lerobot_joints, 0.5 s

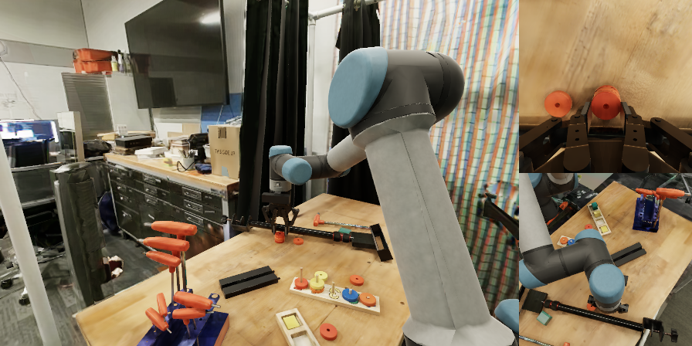R joints -208 -61 93 -122 -90 -146, 626 -187 43, 0 0 -100, 89 46 0, 33. Camera 84 462 465, 68 -69 -24, -71 -70 -2
{"j1.pos": -208.5, "j2.pos": -61.0, "j3.pos": 92.6, "j4.pos": -121.6, "j5.pos": -90.0, "j6.pos": -145.7, "grip.pos": 39}

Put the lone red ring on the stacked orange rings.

{"j1.pos": -208.6, "j2.pos": -62.1, "j3.pos": 92.4, "j4.pos": -120.3, "j5.pos": -90.0, "j6.pos": -145.8, "grip.pos": 56}
